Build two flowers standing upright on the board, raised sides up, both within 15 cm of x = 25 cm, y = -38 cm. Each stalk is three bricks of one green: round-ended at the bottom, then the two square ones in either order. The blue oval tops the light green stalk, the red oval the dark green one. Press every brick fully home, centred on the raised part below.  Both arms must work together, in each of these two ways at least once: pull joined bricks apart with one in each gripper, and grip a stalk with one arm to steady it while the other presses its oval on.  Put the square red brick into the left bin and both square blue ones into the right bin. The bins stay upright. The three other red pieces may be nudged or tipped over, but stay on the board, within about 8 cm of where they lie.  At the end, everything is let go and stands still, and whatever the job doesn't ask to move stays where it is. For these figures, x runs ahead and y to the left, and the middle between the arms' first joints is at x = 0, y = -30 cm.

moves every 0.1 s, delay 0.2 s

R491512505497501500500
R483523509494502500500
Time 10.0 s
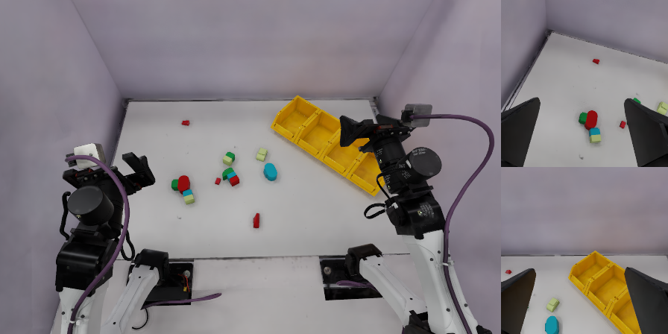C560 R570628359483485597597514520095 L427644333480511597596482522095

R481527511493503500500
R481531514491505500500
R485529515491509500500
R483529515490509501500
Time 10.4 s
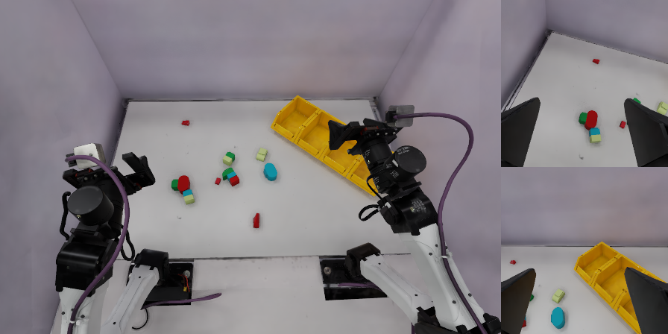C560 R563635361480492598597515521095 L427644333480511597596482522095

R489520511493508502500
R490522511492509502500
R488524511490510503500
R481528511488509503500
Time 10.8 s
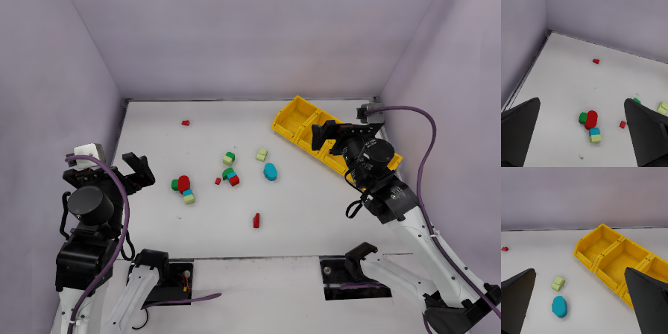C560 R556645366484505599598514516095 L427644333480511597596482522095

R478532513485510502460
R479529513485510503460
R482522510487510503469
R482521510487511504500
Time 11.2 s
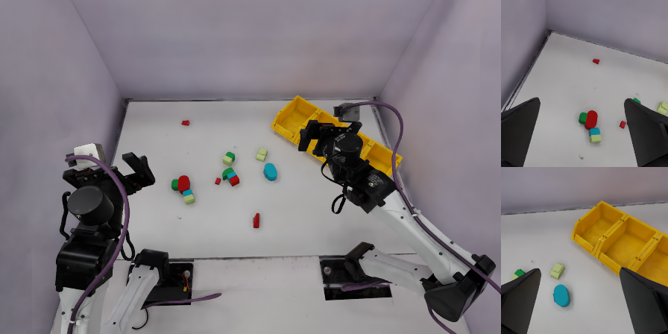C560 R549657370489520597599514508070 L427644333480511597596482522095

R480524510486511503500
R481523509486510503500
R480526508485510502500
R481527507485510502500
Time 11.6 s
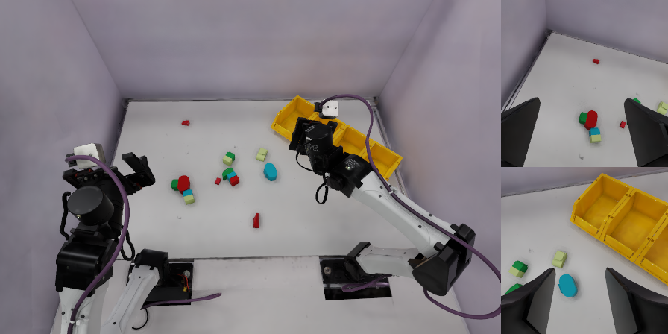C560 R541667374496536593599515499053 L427644333479511597596482522095

R482524507486509502500
R481527507485509501500
R480529507484509500500
R479526506485508501500
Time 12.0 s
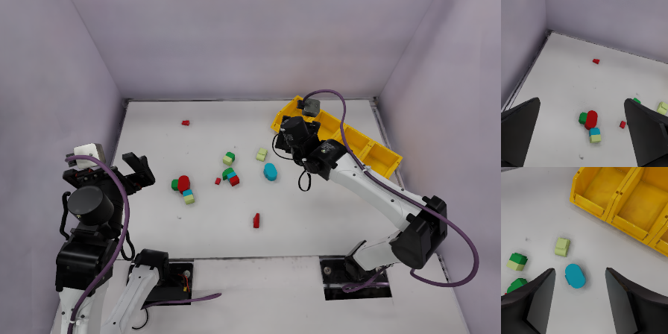C560 R534677378502551586598514490053 L427644333479511597596482522095

R478529506485507501500
R478532504484507501500
R476531505484507501500
R475533505484506501500
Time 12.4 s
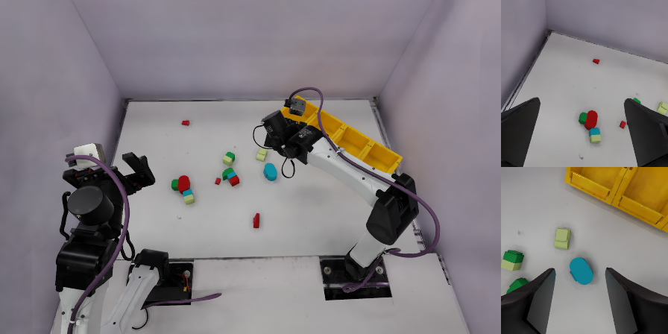C560 R528687383509563577597511480053 L427644333479511597596482522095

R476535504483506500500
R477536503483506500500
R485524500488504500500
R488525500488504500500
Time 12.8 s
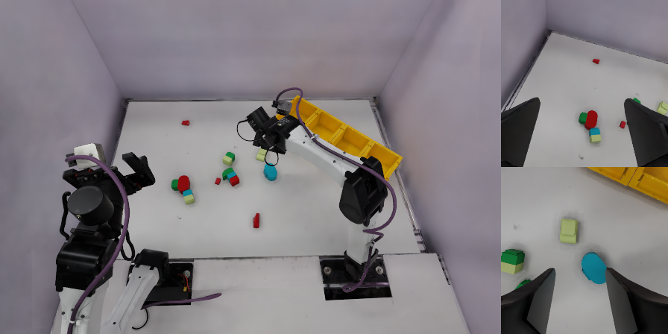C560 R520699387512575565596507473053 L427644333479511597596482522095

R491524500489504499500
R487523506490505500500
R490526505491504499500
R497523502492503499500
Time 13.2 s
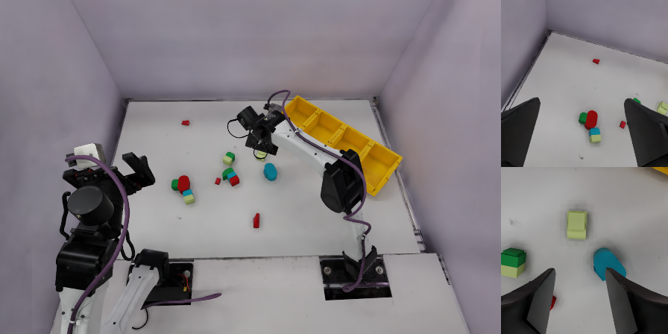C560 R514707390514581557595505470053 L427644333479511597596482522095

R502516501494503499500
R503509503496503500500
R504506505498503500500
R504507504
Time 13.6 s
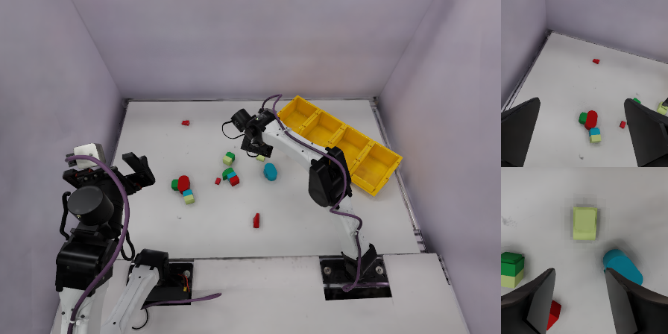C560 R511716391515585550595502468053 L427644333479511597596482522095

R504507503
R503507504498501499500
R502508505
R502507505
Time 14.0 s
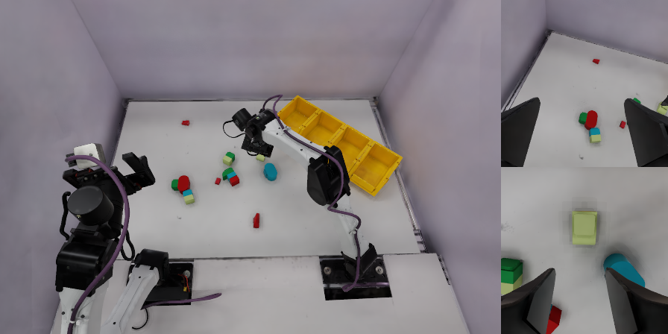C560 R512718392516586549594501467053 L427644333479511597596482522095

R503503503
R502499502
R501497502
R501497502
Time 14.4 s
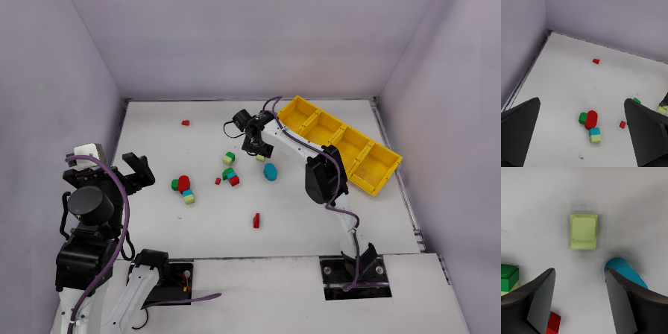C560 R512721393516587547594500467053 L427644333479511597596482522095

R501497502
R501497502
R501497502
R502498501
R503500500
R503501499
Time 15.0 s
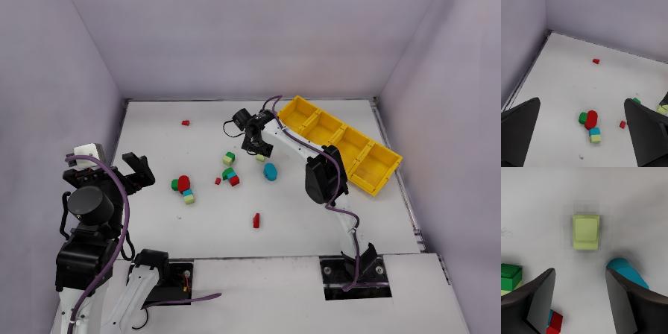C560 R512720393516587548594501467053 L427644333479511597596482522095

R502501499
R502501499
hold
hold
hold
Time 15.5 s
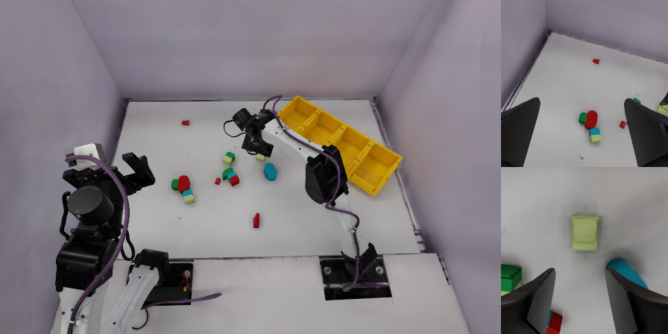C560 R512720393516587547594501466053 L427644333479511597596482522095

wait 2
R504509506502502499500
R508517510504503499500
R509520512504503499500
R509524512503503499500
R505518514503502500500
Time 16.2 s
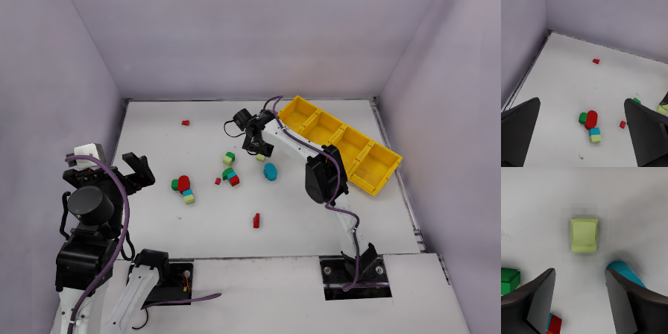C560 R513722394517586547594500466053 L427644333479511597596482522095

R503517514503501500500
R503517510
R503516508
R503514506
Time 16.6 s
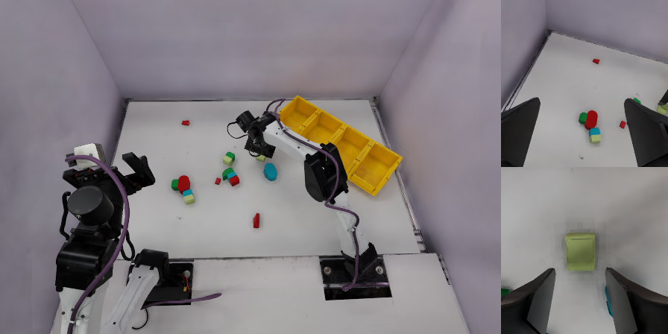C560 R515727398518586548593501463053 L427644333479511597596482522095

R504513506
R504514505
R505514505
R504512503
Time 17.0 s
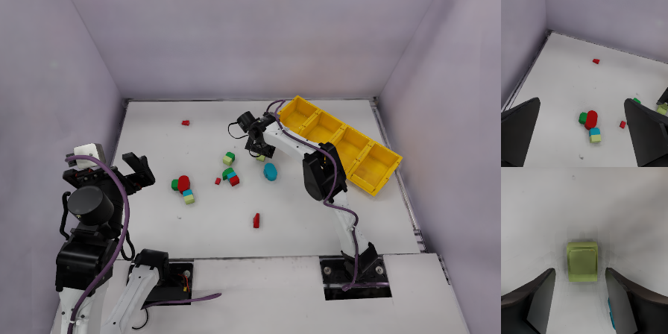C560 R515730400518585549593502463053 L427644333479511597596482522095

R503510502
R502508501
R502507500
R502507500
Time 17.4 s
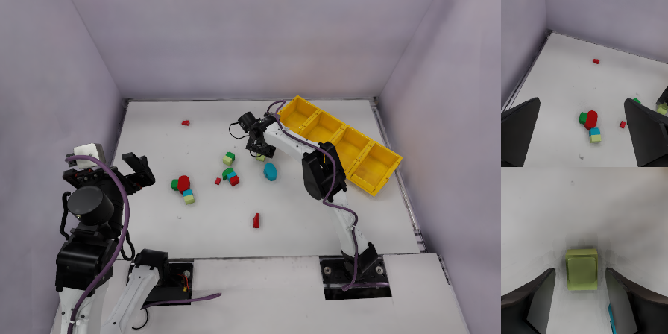C560 R516731401518585549593502463053 L427644333479511597596482522095

R502506500
R502505500
R502503500
R501502500
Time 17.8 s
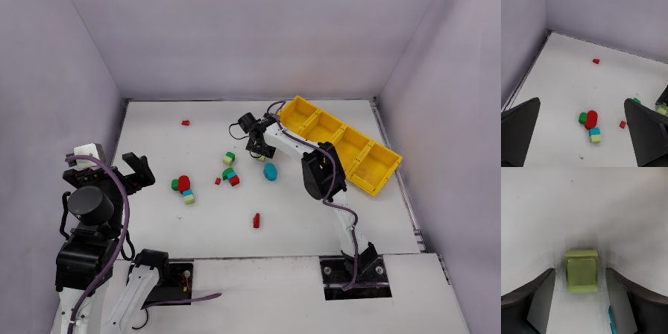C560 R516733401518585549593501463053 L427644333479511597596482522095

hold
hold
hold
hold
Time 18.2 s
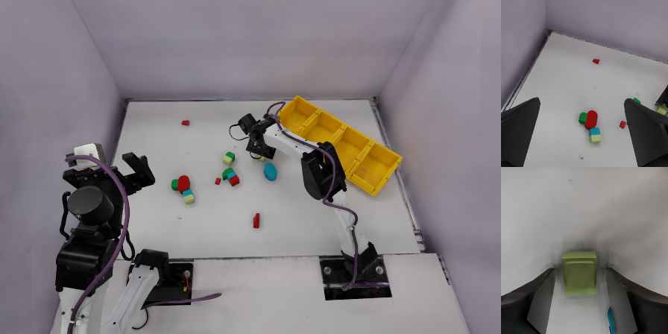C560 R516733401519585549593501464053 L427644333479511597596482522095

hold
R500499500500500500460
R500499500500500500460
R500499500500500500460
R500499500500500500470
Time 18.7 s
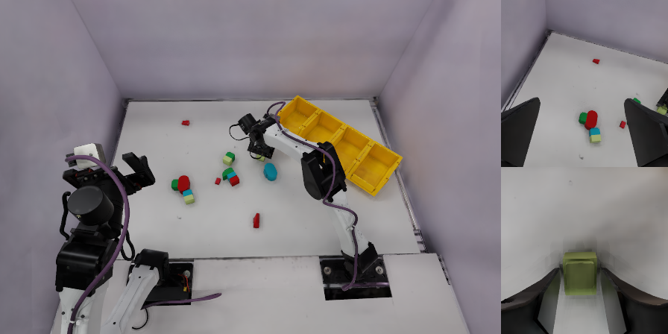C560 R516733401519585549593501464036 L427644333479511597596482522095

R500499500500500500470
R500499500500500500470
R500484500
R500469499
R500469500
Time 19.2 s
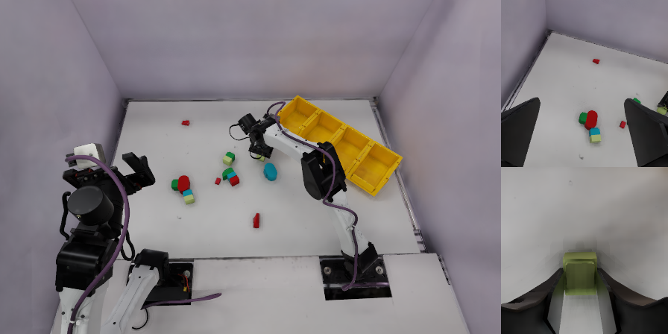C560 R516733401519585549593500464031 L427644333479511597596482522095

R504462494501503501490
R511460485500507500490
R514455480500510501490
R518449475502515503490
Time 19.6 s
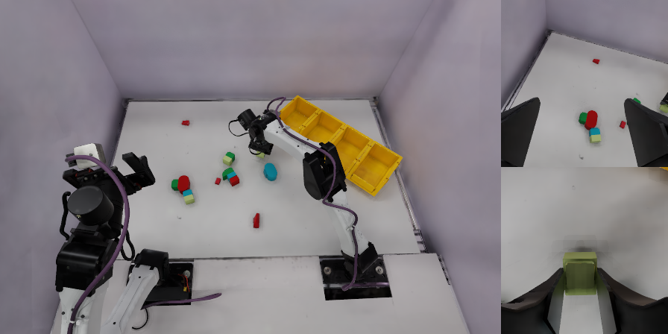C560 R517728401520585548593499463031 L427644333479511597596482522095

R522447471504520504490
R521455472504519504490
R525465467502522503490
R527474464501524502490
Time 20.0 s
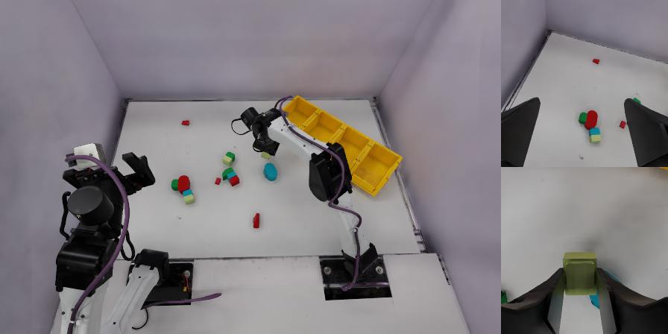C560 R522720394526586545588498453031 L427644333479511597596482522095

R522481470500520502490
R524480468501522502490
R526478468502524503490
R532481463502528503490
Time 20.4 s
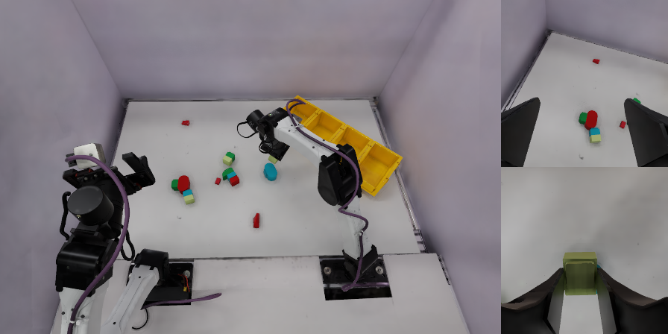C560 R529716386533586539578498437031 L427644333479511597596482522095

R536482460502530502490
R526484470503523502490
R528495475502523502490
R530505478502524502490
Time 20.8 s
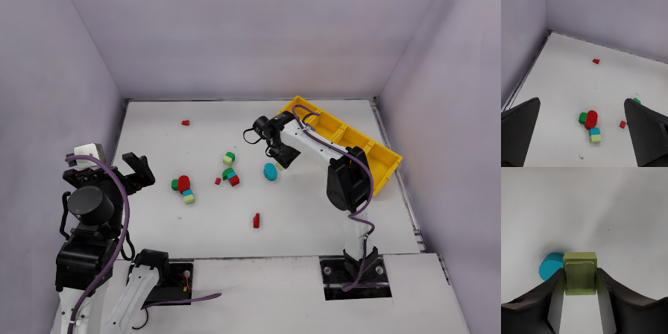C560 R537714377540587530562499422031 L427644333479511597596482522095

R527506480501520501490
R518514490502519502490
R506518500504516504490
R503523502504516504490
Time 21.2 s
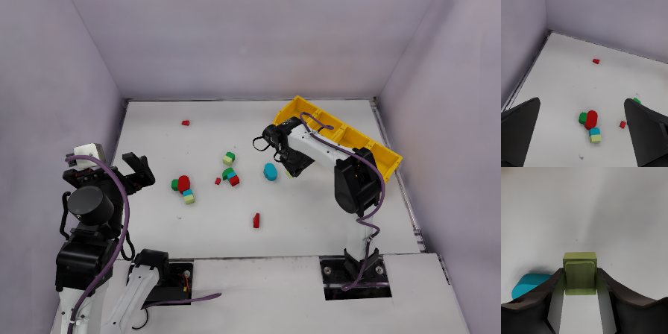C560 R546718371547586521546496411031 L427644333479511597596482522095

R501524501502514503490
R500525500501510503490
R499524498499507502490
R498521496499505502490
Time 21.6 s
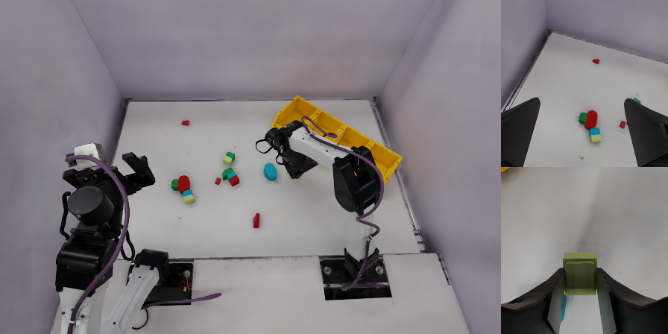C560 R548723372548586519536501407031 L427644333479511597596482522095

R497517496499504502490
R498515495499503502490
R499514494498503502490
R498514495498503502490
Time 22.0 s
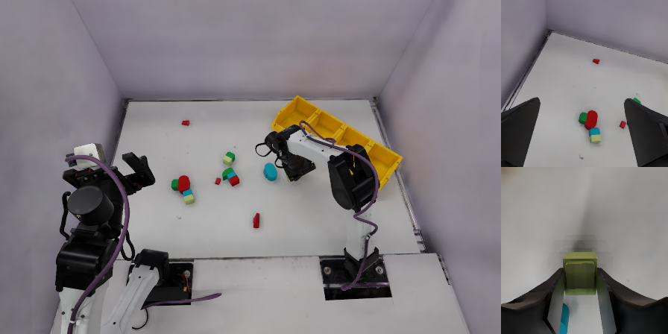C560 R548729373548586518533502406031 L427644333479511597596482522095

R498514495498503502490
R499513494497503502490
R499509493497502502490
R499506493497502502490
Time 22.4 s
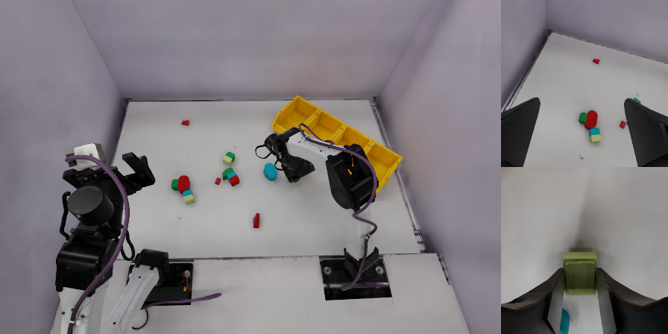C560 R548732373548586519533503406031 L427644333479511597596482522095

R499505493497502501490
R499504492497502501490
R499504492497502501490
R500503493497502501490
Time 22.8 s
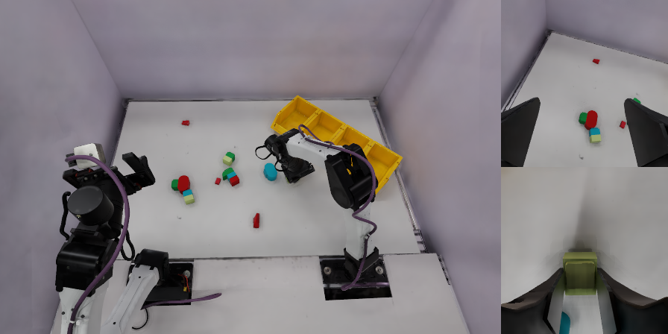C560 R548733373547586519533503406031 L427644333479511597596482522095

R500503493497502501490
R500502495
R501501496
R501501496
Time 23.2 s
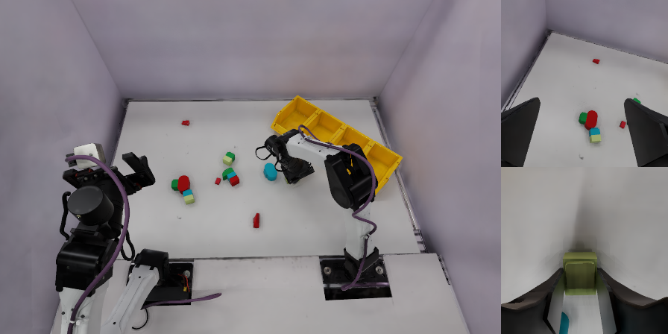C560 R547733372547587518531502405031 L427644333479511597596482522095

R501501496
R501501497
hold
hold
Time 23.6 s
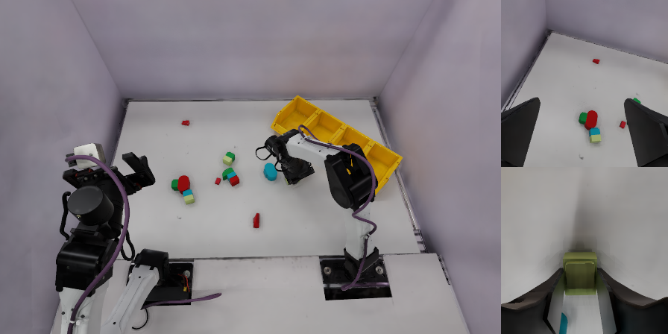C560 R547733372547587516531502405031 L427644333479511597596482522095

hold
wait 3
R500500501500500500518
R500500501500500500518
R500500501500500500517
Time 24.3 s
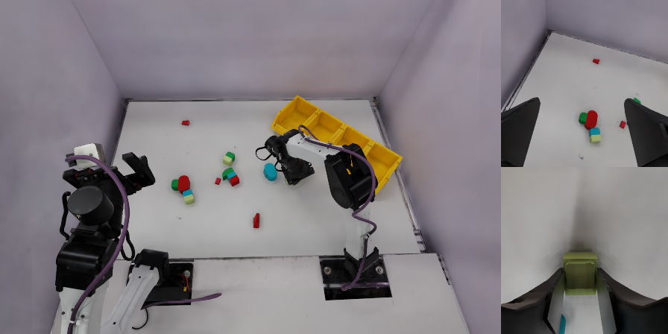C560 R547733371547587516530501405031 L427644333479511597596482522095

R500498502
R500498502
R500498502
R500498502
